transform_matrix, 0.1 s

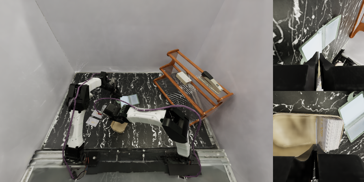R 238 68 85, 48 25 -84, 87 -30 40, 1. L 450 95 43, 9 -76 -64, 9 -64 76, 0. Camera -110 -20 812, 62 -2 -79, -1 -100 1
right matrix: 0.155 0.866 0.476 0.238 0.918 -0.304 0.254 0.068 0.365 0.398 -0.842 0.085; gripper: 0.001
left matrix: 0.992 0.087 0.092 0.450 0.126 -0.638 -0.759 0.095 -0.007 0.765 -0.644 0.043; gripper: 0.000

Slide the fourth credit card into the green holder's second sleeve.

right matrix: 0.156 0.861 0.485 0.240 0.919 -0.307 0.249 0.067 0.363 0.406 -0.838 0.086; gripper: 0.000
left matrix: 0.992 0.087 0.091 0.450 0.125 -0.638 -0.760 0.095 -0.008 0.765 -0.643 0.043
